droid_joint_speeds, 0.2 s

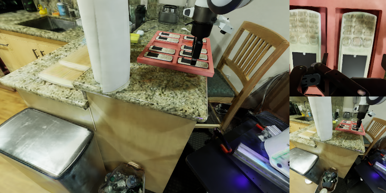R joints 5 -7 11 -139 0 132 -32, 451 119 33, 0 -3 -100, -73 68 -2, 88. Camera 31 608 335, 64 -38 -66, -46 -88 6

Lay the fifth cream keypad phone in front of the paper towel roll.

[0.00, 0.01, 0.00, -0.01, 0.00, 0.03, -0.01, 0.00]
